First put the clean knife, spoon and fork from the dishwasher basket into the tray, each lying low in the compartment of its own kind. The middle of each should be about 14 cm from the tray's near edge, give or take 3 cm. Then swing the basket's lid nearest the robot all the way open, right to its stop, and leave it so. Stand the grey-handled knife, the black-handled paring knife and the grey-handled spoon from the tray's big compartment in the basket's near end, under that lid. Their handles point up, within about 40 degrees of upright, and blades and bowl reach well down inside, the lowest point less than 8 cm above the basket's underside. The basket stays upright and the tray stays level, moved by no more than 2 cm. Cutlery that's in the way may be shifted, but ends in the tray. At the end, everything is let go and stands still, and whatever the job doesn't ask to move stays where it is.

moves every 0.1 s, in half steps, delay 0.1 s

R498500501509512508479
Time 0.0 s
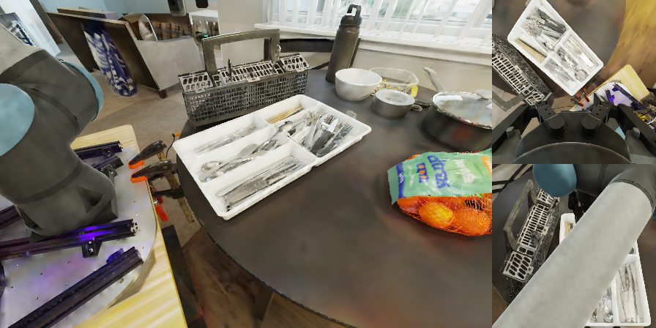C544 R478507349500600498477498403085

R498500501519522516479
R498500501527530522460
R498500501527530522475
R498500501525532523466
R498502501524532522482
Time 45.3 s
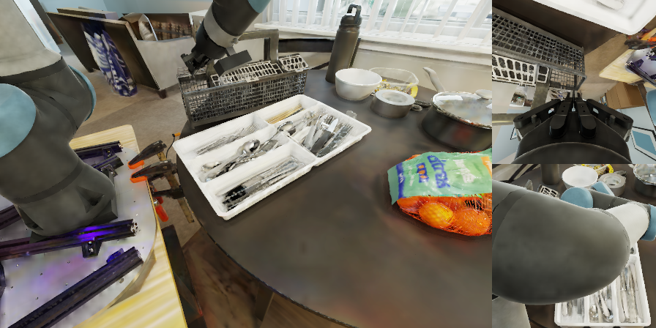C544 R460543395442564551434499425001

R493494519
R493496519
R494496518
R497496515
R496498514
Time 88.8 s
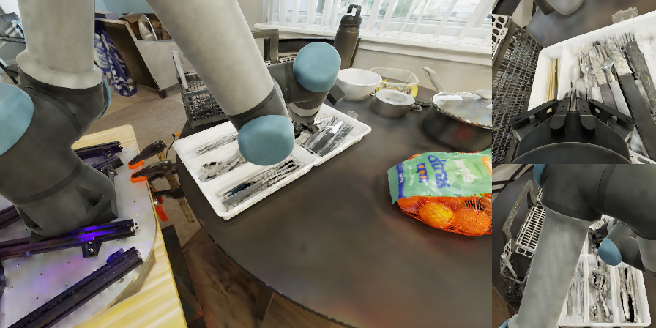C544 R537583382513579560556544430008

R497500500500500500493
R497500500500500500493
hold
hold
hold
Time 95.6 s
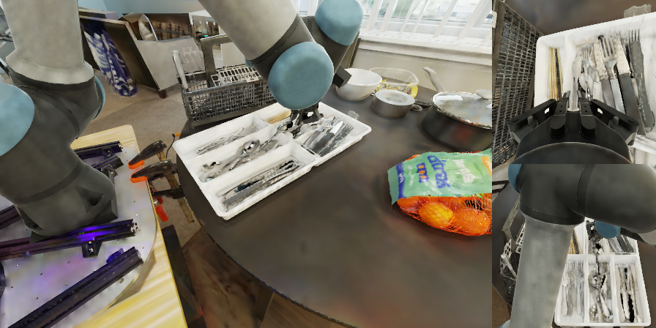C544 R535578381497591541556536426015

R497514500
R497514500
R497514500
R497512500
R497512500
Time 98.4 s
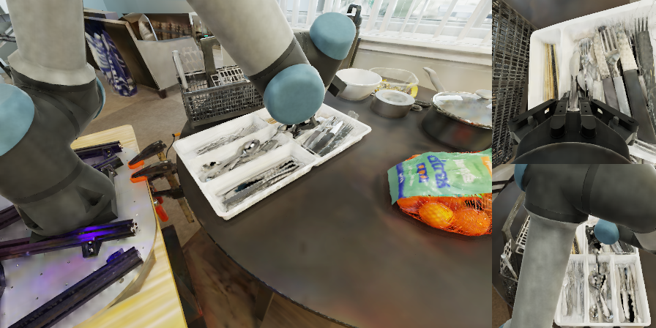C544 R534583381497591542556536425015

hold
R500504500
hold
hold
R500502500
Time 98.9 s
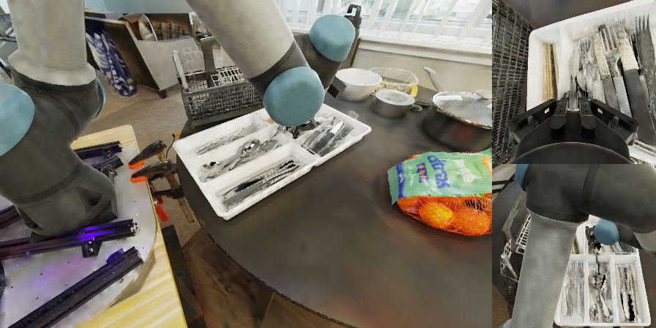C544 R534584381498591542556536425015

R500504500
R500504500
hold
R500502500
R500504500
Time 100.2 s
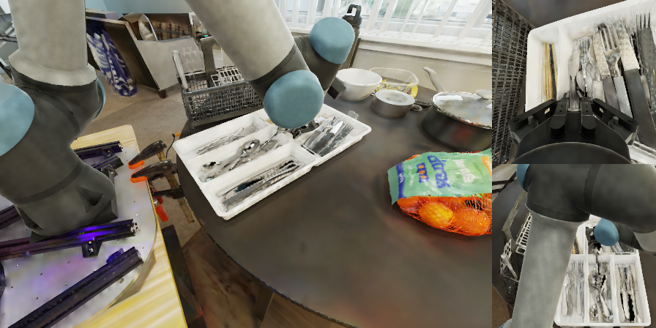C544 R534585381498591542556536425011

R497498497500500500493
R497502497
R500500500
R500500500
hold
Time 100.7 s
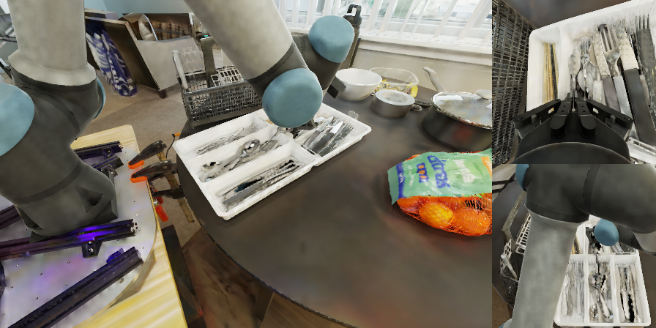C544 R534584381498591542556536425001

hold
hold
hold
R500492500500500500514
R501488502
R504488502497498500506
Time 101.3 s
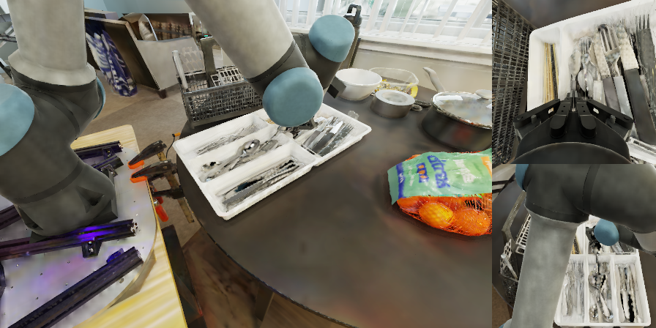C544 R534584381498591542556536425008

R505492503494498500493
R505494503493498501494
R505494503494498500500
R507494505494498500500
R507496505494498500500
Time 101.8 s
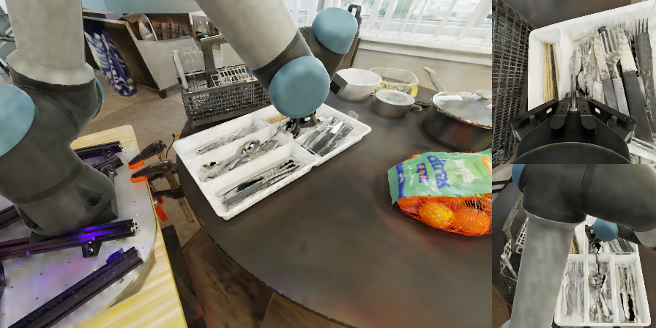C544 R534583381496592539556534425008

R507496505493498501500
R507498505493498501500
R505498506493498501500
R504500505
hold
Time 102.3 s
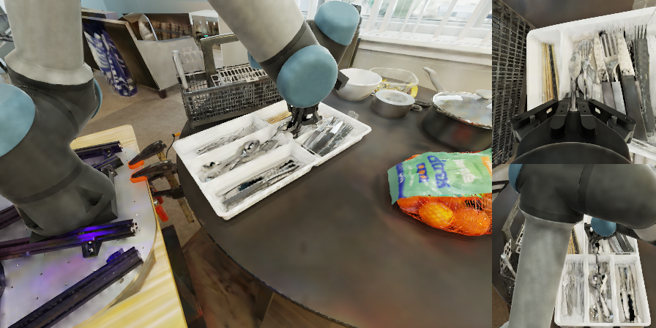C544 R536582382495594534557530424008

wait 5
R500502503
hold
R500504503500500503500
R498504501
R498504501
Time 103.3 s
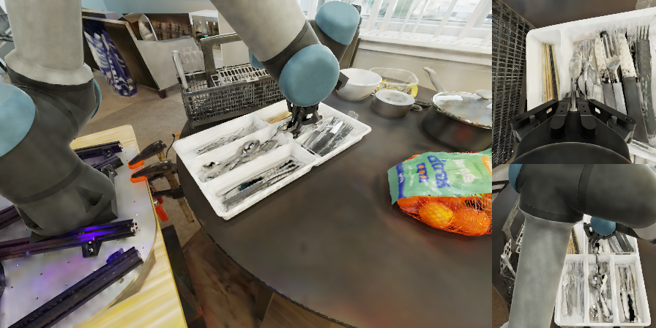C544 R536582382495594533557530424008

R498504501
R500504503
R500504503
hold
R500502500
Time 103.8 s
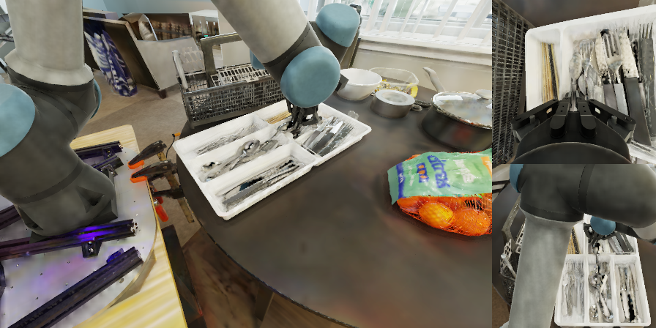C544 R536583382494594533557530424008

R500504500
R500504500
R500504500
R497504500
R497504500
R500504500
hold
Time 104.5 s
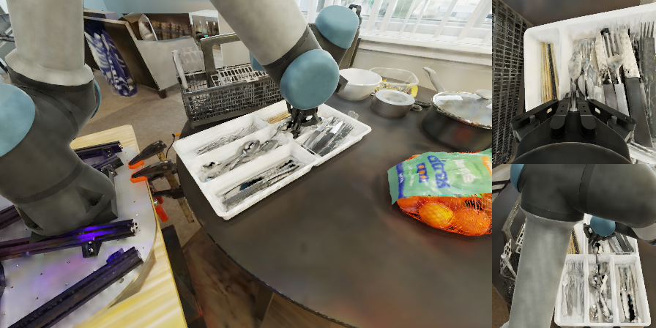C544 R536584382494594533557530424008

R500504500
R500500500
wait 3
R500500497
R503500495
R505502493
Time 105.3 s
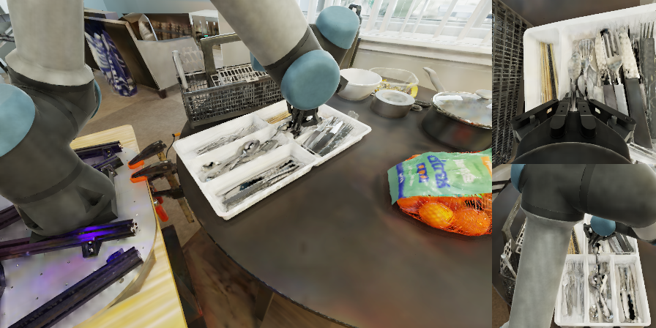C544 R536584382494594533557530424008

R505502490
R503502492
R505500490
R505500490
R505500490
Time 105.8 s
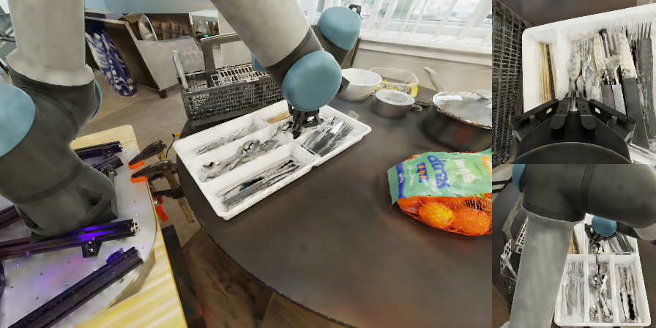C544 R537584382494594533557531424008

R505500490
R506500492
R506500489
R506500492
R505498490500500500511
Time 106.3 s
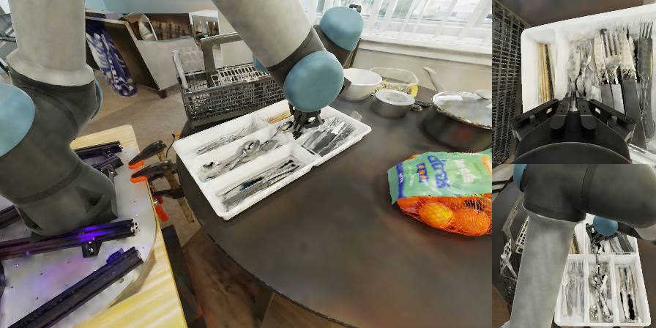C544 R537584381494594533557531424008

R505496493500500500511
R502492496500500500509
R502488499
R502490499
R503494497
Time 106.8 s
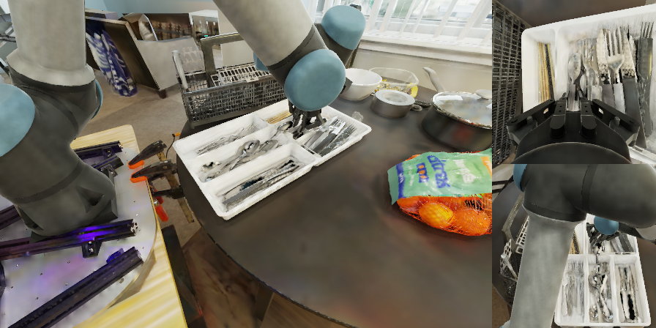C544 R537584380494594533557531424018

R503494497
R503494497
R503496497
R502498499
R502498499
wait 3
R505478496
R506458492
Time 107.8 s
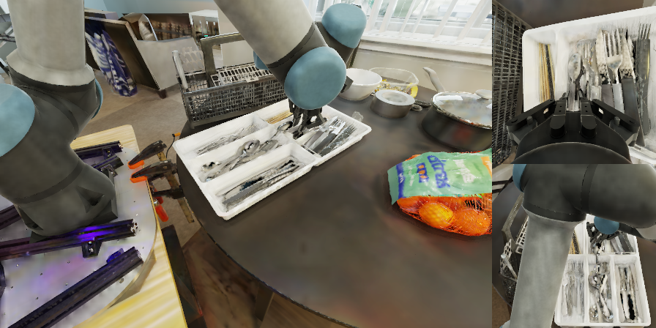C544 R537583380494594533557531424018

R509442486499500493500
R511444482499498487500
R516452478500496476500
R517462477502494469500
R516468476501492465507
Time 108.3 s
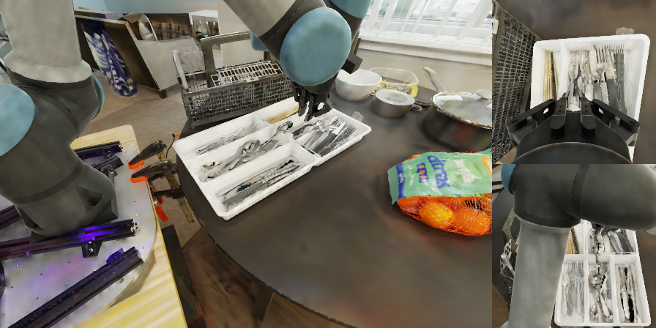C544 R540571376503594533561525425018

R514468477501492465507
R508480485499496477506
R503492495499498490500
hold
hold
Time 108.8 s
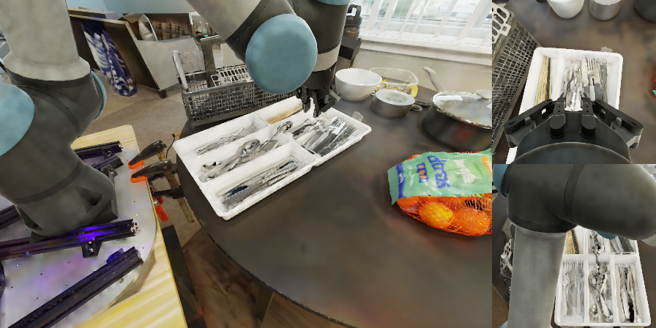C544 R543566373519592534567513427025

hold
R511508482502498493500
R540518442503496479500
R559526404502492466500
R552524407499494469500
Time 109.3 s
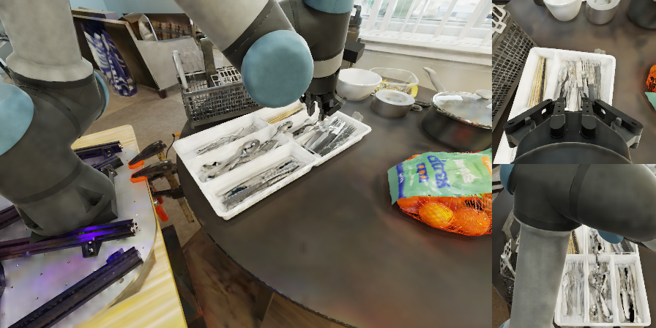C544 R547568367526590535570508429025

R525516449500496484500
R505508488
R498506501
R499506498
R499506498
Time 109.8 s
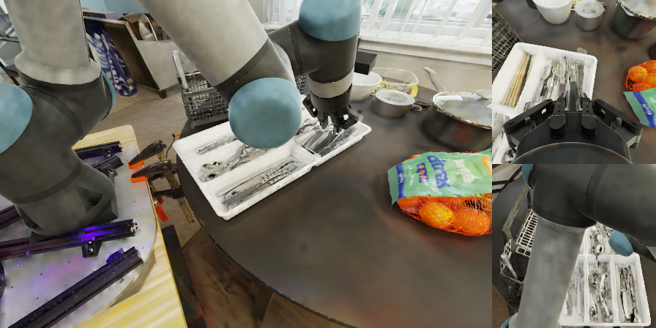C544 R552570358535587536572500430025

R500504500
hold
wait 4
R505518506
R514550517
R518562521
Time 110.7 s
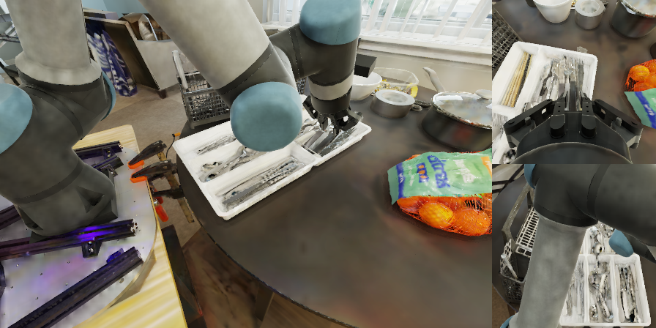C544 R552572358534587536572501430025

R512540514
R504512505
hold
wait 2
R501500502499502498500
R500502503
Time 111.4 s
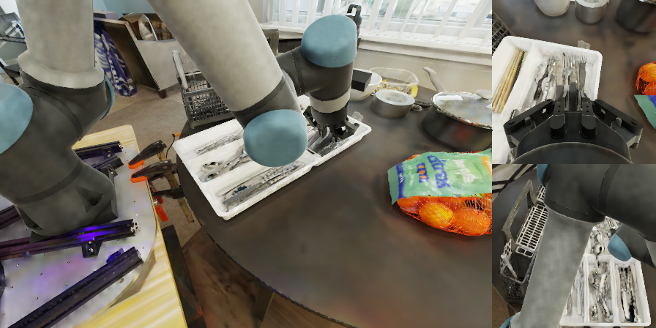C544 R554579360534587536572501430025

R498504501
R498504501
R498506501
R498506501
R498506501
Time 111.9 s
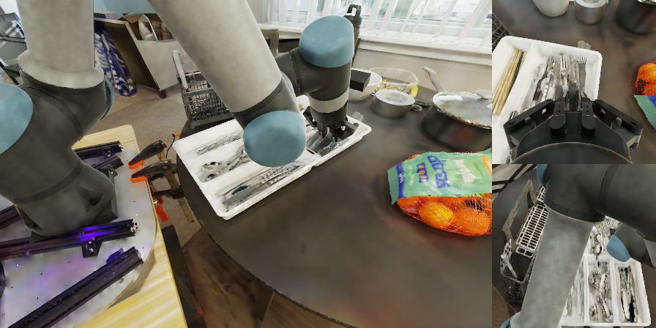C544 R554579361535587535571500430025

R500500500
hold
hold
hold
R500500500500500500475
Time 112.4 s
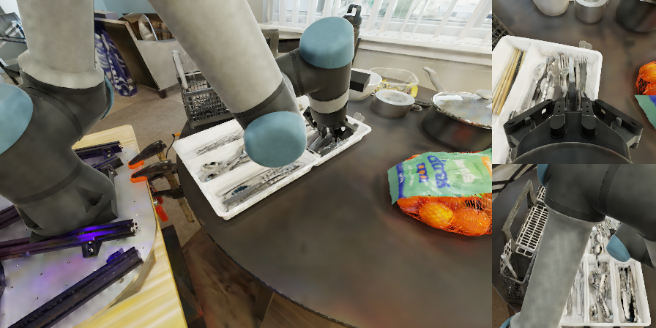C544 R555579361535587535571500430025

R500500500500500500475
R500500500500500500478
R500500500500500500484
R500500500500500500484
R500500500500500500484
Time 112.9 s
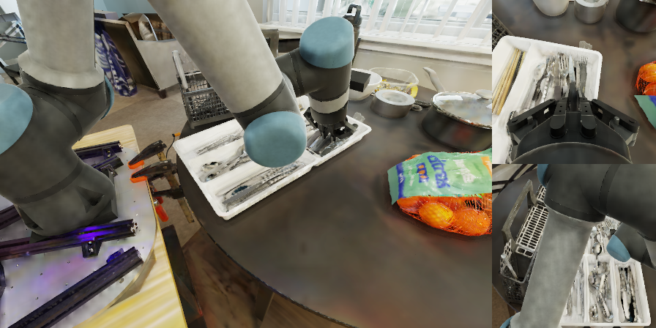C544 R555579361535587535571500430017

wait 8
R501488502
R503476503
R504466505
R505464506
R508460506
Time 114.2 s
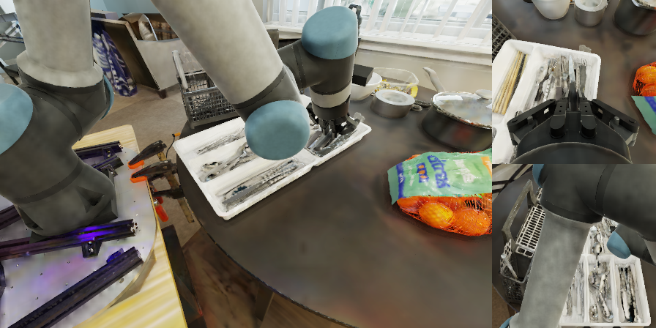C544 R555576361535587535571500430017

R508454506
R505438506
R502426509500502500490
R481414514504510507490
R460412521506518516490
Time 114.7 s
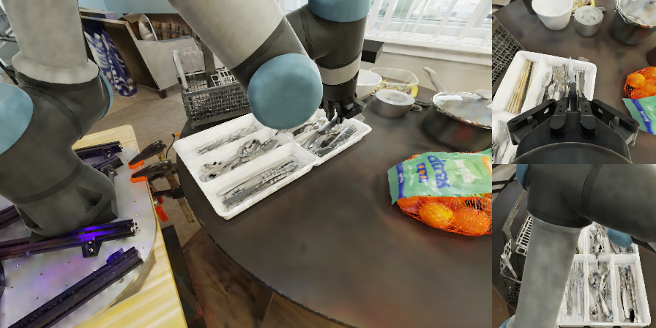C544 R555564362534587535570501429016

R440408526507524523490
R436410527507526526490
R459440517506516516490
R485472507502506506490
R501496502
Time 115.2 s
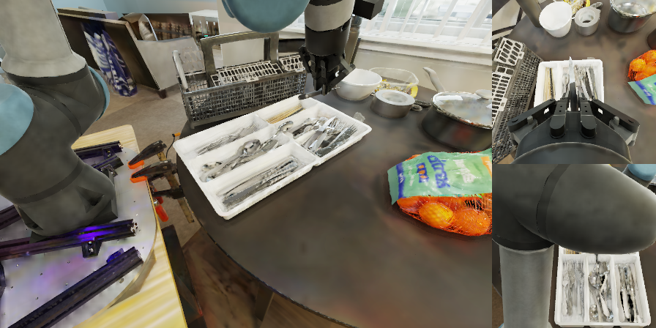C544 R544547367525590535557515419016

hold
hold
R498498501503502500490
R491494505505506503490
R479492510508512509490
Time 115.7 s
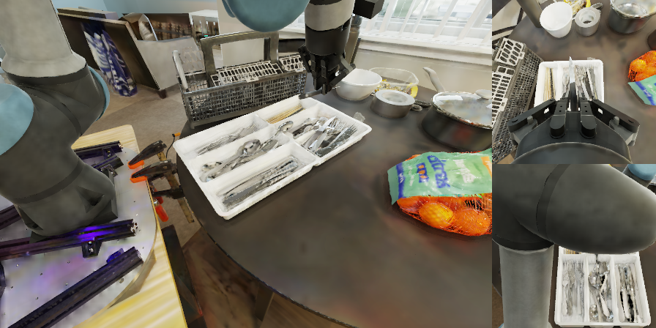C544 R544547367525590535557515419016

R466488516512518514490
R455484521517522520490
R443480526519528525490
R433478529521532530490
R424476531522536534490
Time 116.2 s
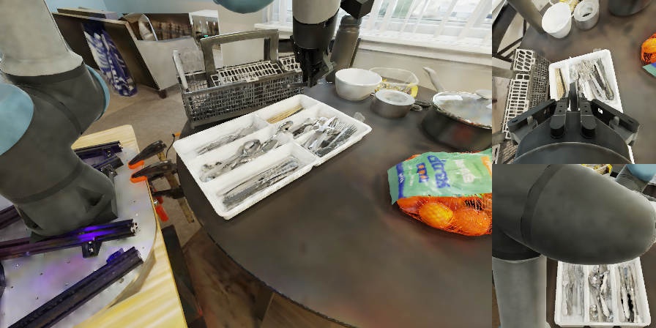C544 R535544372519589542539532414016

R417474535524540537490
R411470538527544543490
R405468537525546547490
R402466537525546550490
R402468537522548553490
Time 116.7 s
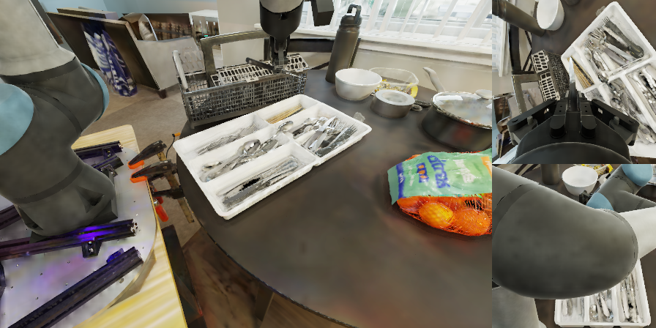C544 R515537380506584554496555416016

R401468538522548555490
R402466537521548558490
R402466537521546558490
R408468535519546558490
R411470532516544558490
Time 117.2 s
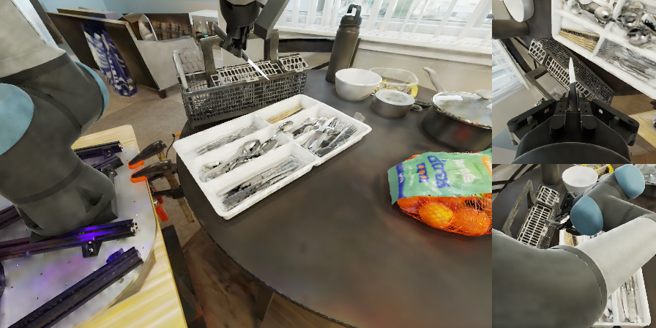C544 R493529389494573568442553438016

R417472530513542558490
R423474527512538556490
R429476525511534552490
R436478521509530547490
R445482519508526543490
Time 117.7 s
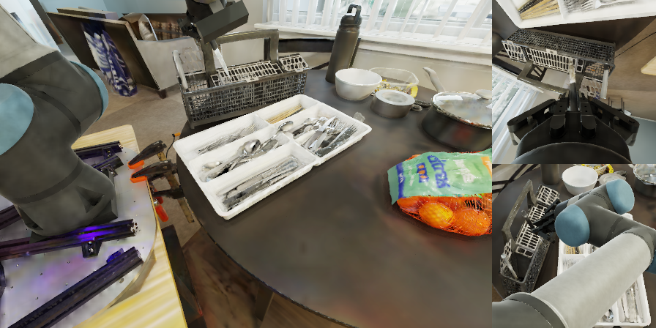C544 R475523395487562578409525465016

R455486515507522539490
R464488513506518532490
R474492509504512523490
R485496505502508514490
R493500501500504506490
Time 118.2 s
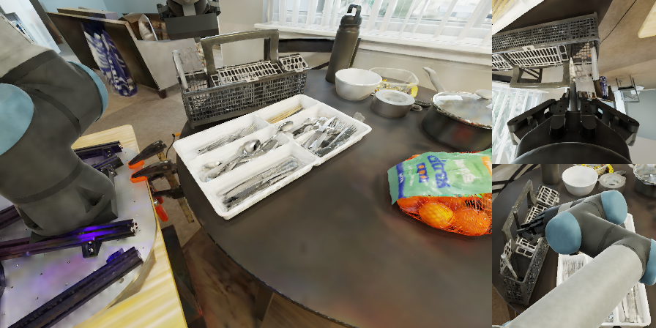C544 R466520398484554583402502480016

hold
hold
hold
hold
R501506502
R504522502498500501490
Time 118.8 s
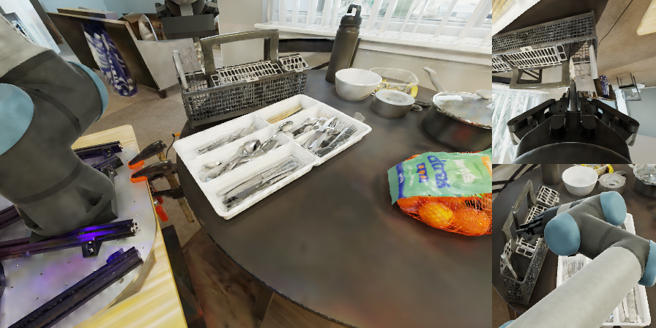C544 R465520398484554583402500481016

R508546503493500501490
R510568505489500502490
R509582508486502502490
R508590509486504502490
R504594510487504501490
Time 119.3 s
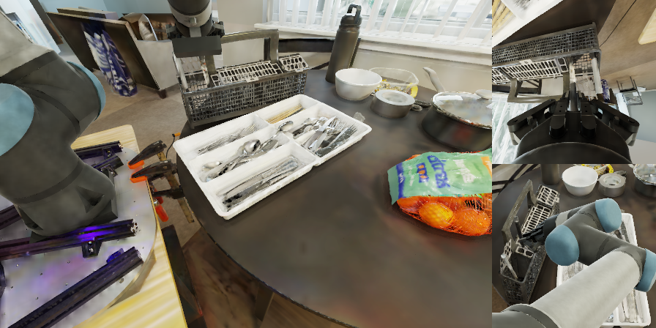C544 R467532399485560579402498482016

R498590510487504501490
R494582508489504499490
R490568506489506499490
R491552505492504499490
R493532504496504501490
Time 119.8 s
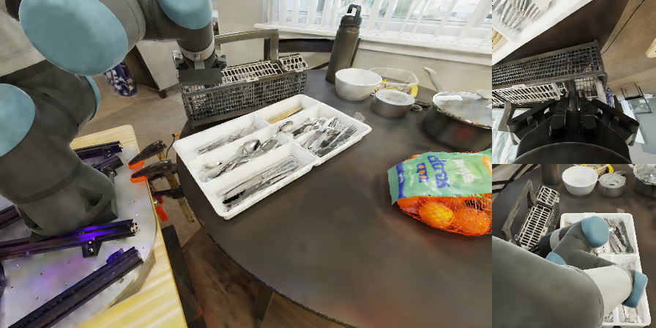C544 R467551401488567573401497486016

R496514501
R497504500
hold
hold
hold
R500502500499500498514
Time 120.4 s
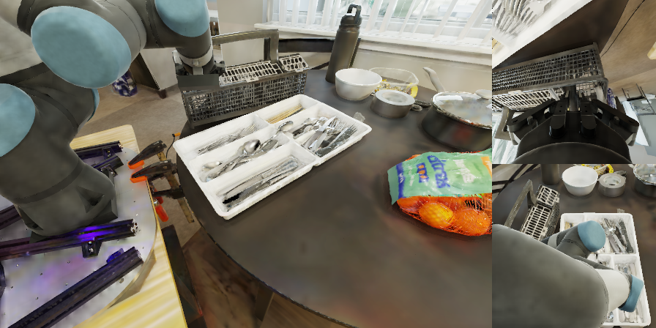C544 R466553401489568573401497487016

R500502500499500498507
R500500500500500500507
hold
hold
hold
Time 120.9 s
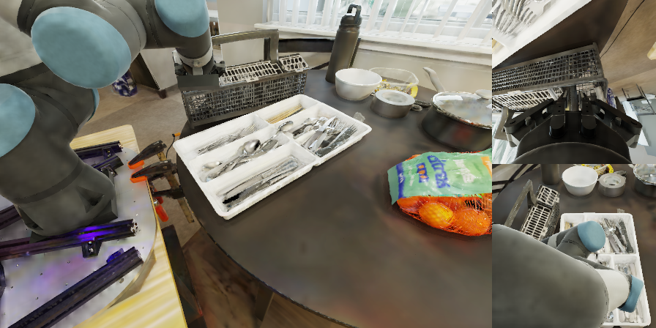C544 R466554401489568573401497487023

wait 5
R502490490
R504478480
R507464468
R508456464
R509444452
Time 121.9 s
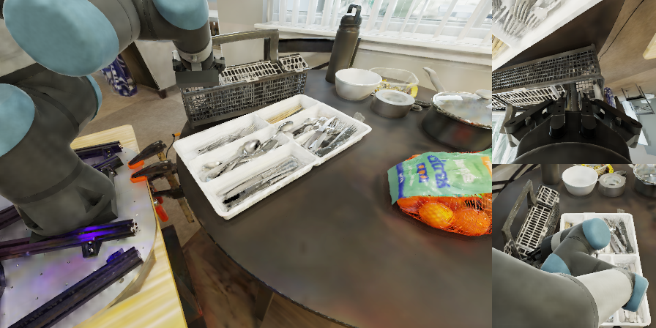C544 R466549398488568573401496487023

R509436447
R507456462
R505482485
hold
hold
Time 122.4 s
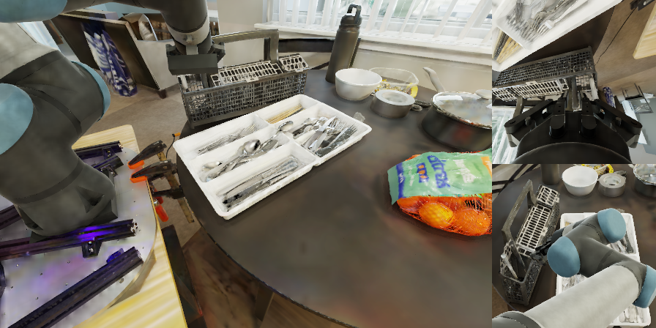C544 R468540390489568573401497487023

hold
R502500499499498498500
R509502498498492494500
R519506494495486485500
R528510492494480478500
R538512488492472472500
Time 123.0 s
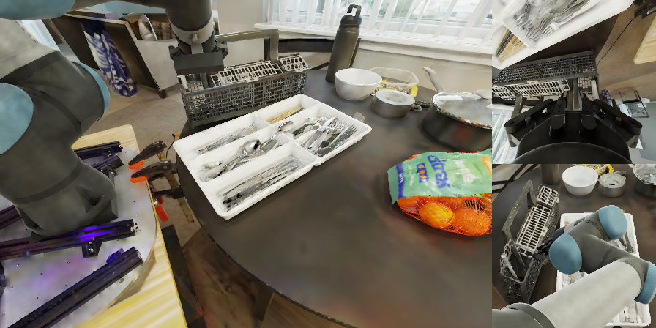C544 R470541389489570571402502482023

R548516488490466467500
R559520486488460462500
R566524485487454458500
R573526484486448456500
R579530484483446453500
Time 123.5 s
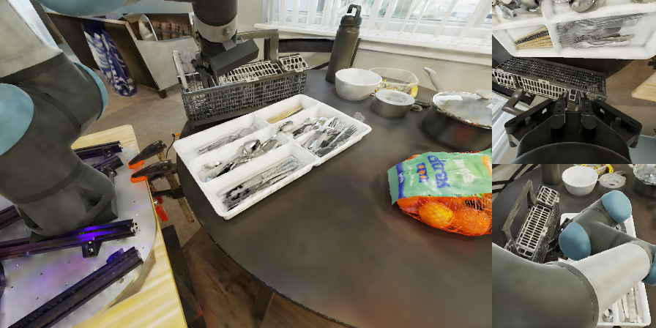C544 R483545386490578561416526453023

R585534485483442453500
R590538485482440455500
R593542485482436455500
R595544487480438456500
R594546490480436459500
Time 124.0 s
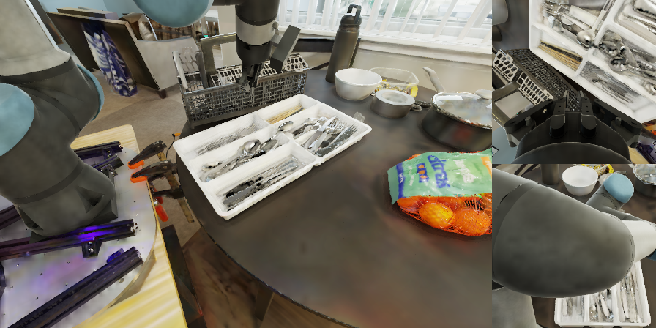C544 R503553382496589546460540418023

R593546491480438462500
R590548494480438465500
R585546495480442467500
R580546497479446470500
R571542497481450475500
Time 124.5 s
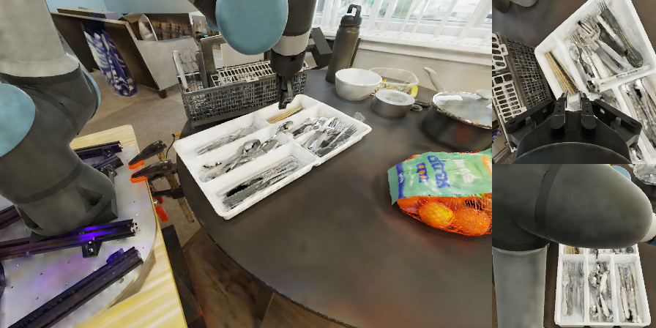C544 R524564380505595531515530406023

R562540499482456479500
R554534501484462482500
R542528503487470485500
R530522501491478489500
R517514501493486495500
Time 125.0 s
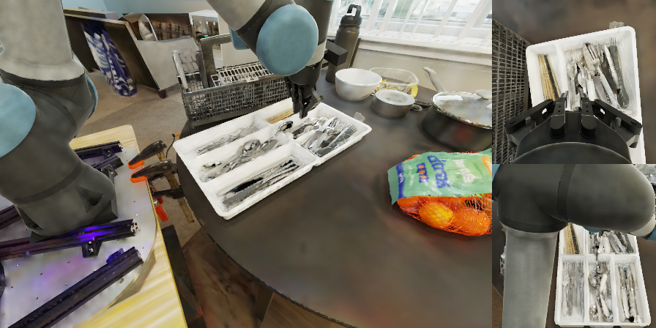C544 R537571379512597521547513413023

R507508502499494498500
R503502503
R498502501
hold
hold
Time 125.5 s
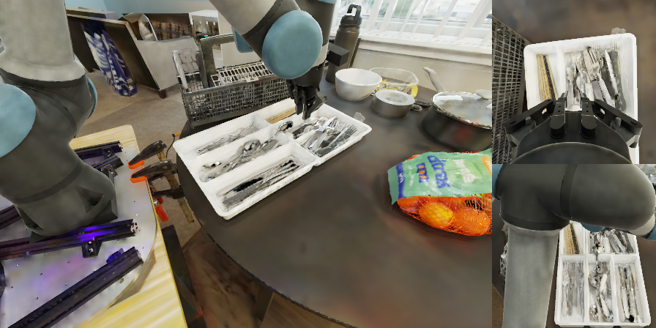C544 R539572380513597520550511414023

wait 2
R498504501498498501493
R498506501498498501493
R498506501500498503494
R498506501
R498506501
R498506501501500502500
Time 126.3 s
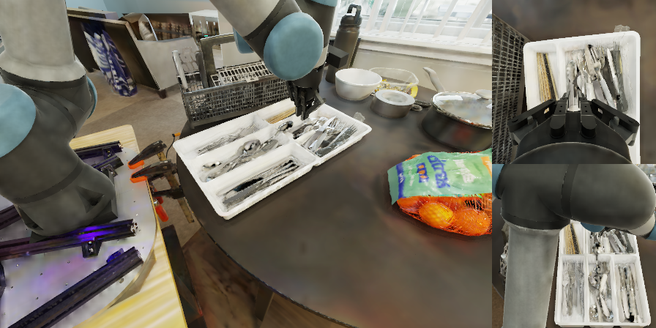C544 R538573380511597520551511415016

R498506501
R498506501
R498506501501500502500
R498506501
R498506501503500503500
